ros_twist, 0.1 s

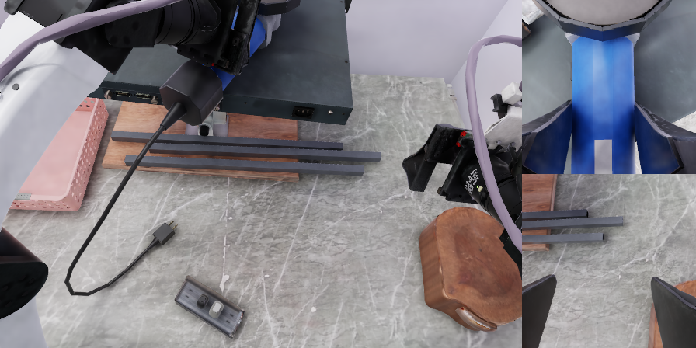R 308 -306 238, 88 5 -48, -1 -99 -13, 88. L 417 28 356, 73 -41 -55, -49 -87 1, 56. Camera 2 -3 700, 51 -4 -86, 1 -100 6

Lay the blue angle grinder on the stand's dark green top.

right_twist: {linear: {x: 0.000, y: 0.000, z: 0.000}, angular: {x: 0.00, y: 0.00, z: 0.00}}
right_gripper: {position: 0.088}
left_twist: {linear: {x: 0.000, y: 0.000, z: 0.000}, angular: {x: 0.00, y: 0.00, z: 0.00}}
left_gripper: {position: 0.016}
